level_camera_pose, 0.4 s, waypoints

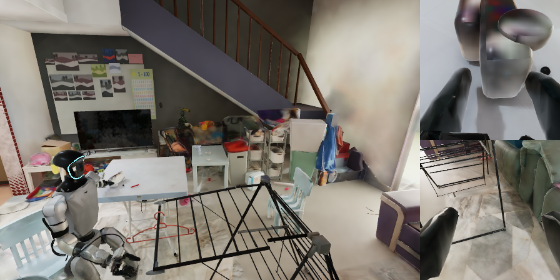R -371 891 783, 95 31 -6, -9 10 -99, 72. L -817 869 1537, 36 38 85, 93 -25 -28, 47. Camera 907, 0 31 95, 100 0 0
R407723446595531494491510401072 L296717634536538585593475472047

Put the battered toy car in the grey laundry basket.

L297717638533538586594475475005
